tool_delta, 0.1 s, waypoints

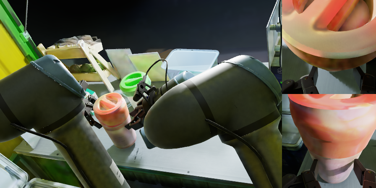R -289 733 801, -84 51 18, 22 1 98, 61. L -401 720 826, 53 84 -11, -21 0 -98, 61. Camera 866, -20 60 77, 95 32 0

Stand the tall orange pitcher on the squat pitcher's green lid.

R550531467500500499499 L535469451500499500499
